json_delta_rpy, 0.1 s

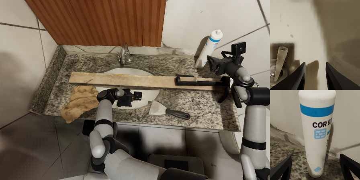R 637 -47 148, 90 34 -27, 36 -93 1, 71. L 485 363 -104, -3 -35 -94, -100 5 1, 29. Base. Camera 189 263 671, 44 9 -89, 6 -100 -7

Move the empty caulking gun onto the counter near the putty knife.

{"right": {"position": {"x": -7.4, "y": -5.3, "z": 3.1}, "rotation": {"roll": -1.6, "pitch": 0.1, "yaw": 0.3}, "grip": 0.80}, "left": {"position": {"x": 0.8, "y": 3.0, "z": 6.4}, "rotation": {"roll": 0.3, "pitch": -0.3, "yaw": 0.0}}}
